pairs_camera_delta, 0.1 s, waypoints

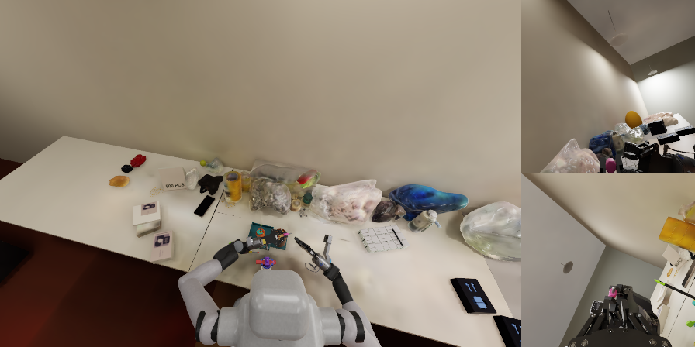R 197 358 1062, -75 -67 -1, -21 21 96, 16. L 132 329 1054, 92 -33 -20, 23 88 -42, 14. Camera 1269, 2 -65 -76

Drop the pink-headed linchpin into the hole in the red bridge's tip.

R: position x=+1 y=+11 z=+0 rotation rx=+1.3 ry=+2.1 rz=-1.2 grip=-1 | L: position x=-4 y=+2 z=+0 rotation rx=+0.0 ry=-2.2 rz=+2.0 grip=-14
